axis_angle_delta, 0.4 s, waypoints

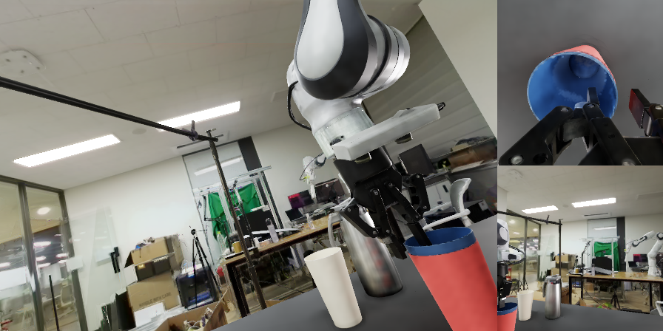R 409 186 163, -1 -12 -99, 0 99 -12, 36. Camera 18 389 272, 98 -4 21, 3 -95 -32

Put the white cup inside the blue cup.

position: 0.1 0.1 3.0; rotation: 0.00 0.99 -0.11 0.2; gripper: 3.6
